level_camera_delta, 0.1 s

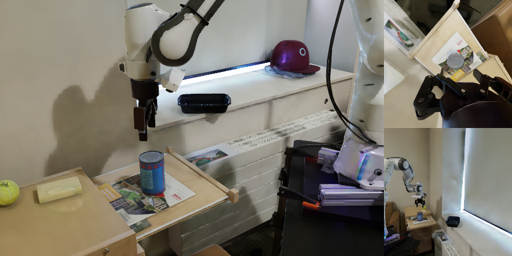R -129 409 901, 0 100 1, -15 1 -99, 89. Camera 514, 0 40 92, 100 1 0

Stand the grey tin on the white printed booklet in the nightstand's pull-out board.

R499504498498499499500
